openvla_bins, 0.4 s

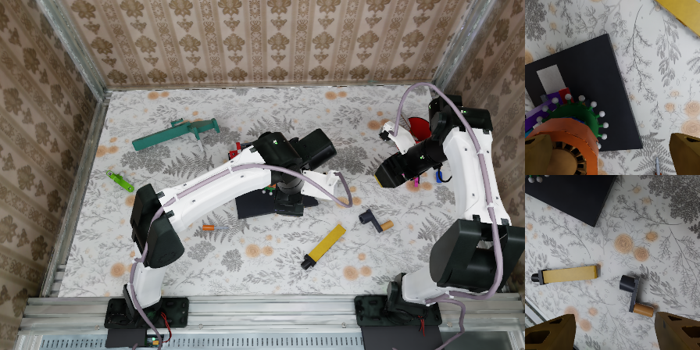R 293 -1 867, -40 35 85, 76 -39 52, 50. L 76 36 873, 18 26 95, -12 96 -24, 75. Camera 965, -2 -50 -87

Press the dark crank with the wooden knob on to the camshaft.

126 111 129 149 99 115 136 165 152 143 120 131 101 180
